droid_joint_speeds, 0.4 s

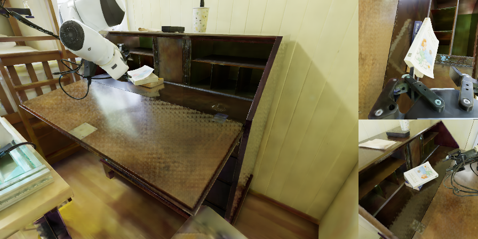R joints -14 3 -5 -152 124 131 -67, 521 -54 115, 82 38 -43, 39 17 90, 75. Camera -9 -693 285, 72 50 -47, 57 -82 1

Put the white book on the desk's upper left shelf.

[-0.01, 0.39, 0.00, 0.12, 0.17, -0.19, -0.26, 0.15]
